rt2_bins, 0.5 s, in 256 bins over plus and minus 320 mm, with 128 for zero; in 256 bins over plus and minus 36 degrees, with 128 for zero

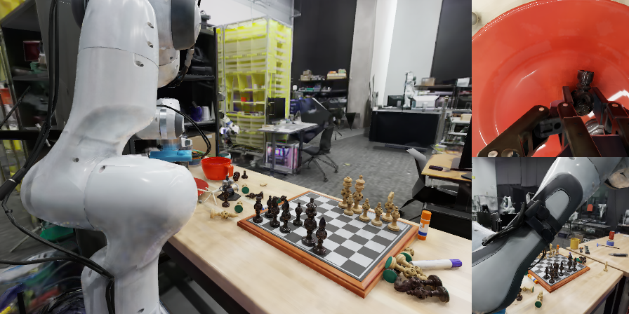R 329 459 25, -2 1 -100, -85 52 2, 26. Camera -99 -388 398, 64 72 -25, 75 -66 0

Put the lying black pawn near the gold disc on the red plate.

0 128 128 128 128 128 128 255
